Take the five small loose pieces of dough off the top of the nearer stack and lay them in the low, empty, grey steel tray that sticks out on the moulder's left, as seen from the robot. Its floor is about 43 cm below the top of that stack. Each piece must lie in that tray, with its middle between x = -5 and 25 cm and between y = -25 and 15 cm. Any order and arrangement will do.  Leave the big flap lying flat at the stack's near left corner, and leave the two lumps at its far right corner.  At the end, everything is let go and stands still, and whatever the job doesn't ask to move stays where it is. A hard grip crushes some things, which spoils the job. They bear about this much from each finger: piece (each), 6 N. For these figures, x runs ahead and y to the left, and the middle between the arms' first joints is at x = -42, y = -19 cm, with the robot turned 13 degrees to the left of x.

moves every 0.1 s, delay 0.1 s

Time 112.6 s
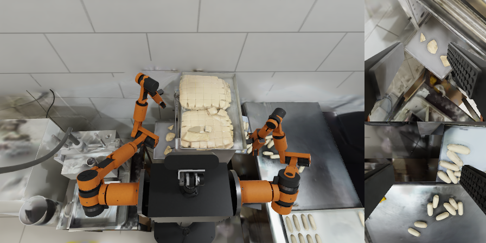C561 R598789367498600504497496600072e641767344 L467755425520595524564506423055e440742367

L546496476500503498500e498499502
L552496473500505498500e498496504
L554496471500505499500
L554496470500505499500
L555495470500505498500e500483509
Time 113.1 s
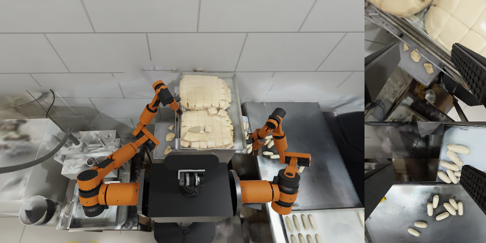C561 R598789367498600504497496600072e641767344 L493753411524594522560504420060e442740368

L555495471500504498500e499477511
L555495471500504498500
L554495472500504498500
L553495472500504498500e505461510
L541505478501504499500e504474506
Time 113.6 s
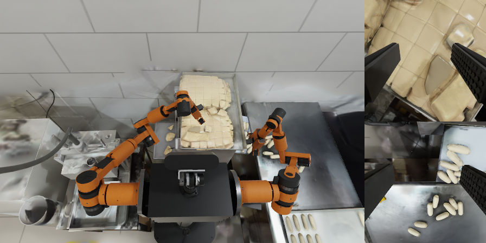C561 R598789367498600504497496600072e641767344 L521751397530593520554501416060e445729372

L529517484
L516519491
L504517498
L500509501
L499503500e502508497
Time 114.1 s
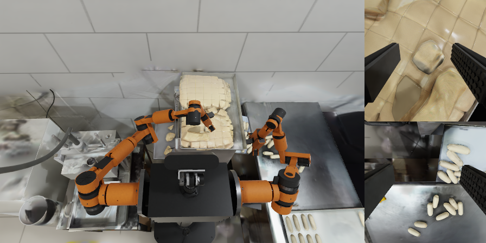C561 R598789367498600504497496600072e641767344 L536757390532593520551501414060e446723373

Le502506498
hold
hold
hold
L501502498500497498500
L501504496501494497500
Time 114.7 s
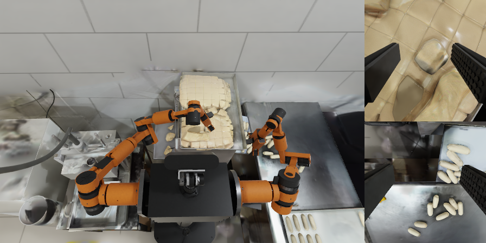C561 R598789367498600504497496600072e641767344 L535758391531593520552501415060e446725373

L500507495502492497500
L501507495502490497500
L501511497501495498500
L500515499e500517494
L499512500500500500494e501514495
